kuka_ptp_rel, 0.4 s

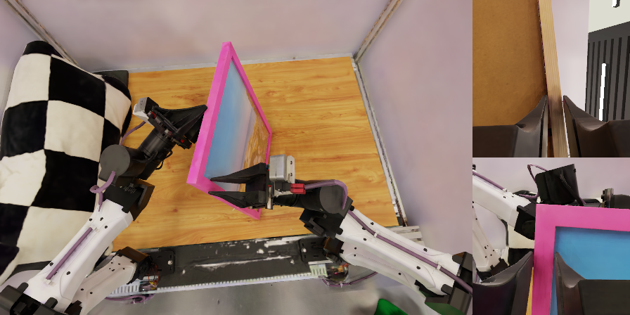R joints 51 60 41 42 -28 11, 158 28 378, 14 93 34, 99 -15 0, 22. L joints -28 71 48 37 18 -112, 315 45 403, 67 -70 24, 6 37 93, 15. Camera 59 -8 844, 32 -2 -95, -8 -100 -1

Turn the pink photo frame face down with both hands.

R: PTP_REL {A1 -1.96, A2 -2.72, A3 -0.05, A4 -2.12, A5 -2.43, A6 1.07}
R: GRIP(41.7)
L: PTP_REL {A1 0.12, A2 0.18, A3 -0.01, A4 0.38, A5 0.77, A6 -0.04}
L: GRIP(0.0)
